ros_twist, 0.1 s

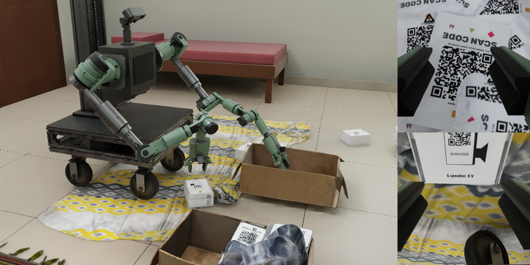R 339 -56 161, -20 29 -94, -83 -56 0, 60. L 739 227 112, 58 -10 -81, -18 -98 0, 46. Camera 949 -1670 987, -33 88 -34, 94 35 0

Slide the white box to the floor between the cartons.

right_twist: {linear: {x: -0.066, y: 0.095, z: -0.088}, angular: {x: 0.08, y: 0.07, z: -0.03}}
right_gripper: {position: 0.062}
left_twist: {linear: {x: 0.006, y: 0.001, z: -0.101}, angular: {x: 0.03, y: 0.02, z: 0.11}}
left_gripper: {position: 0.046}
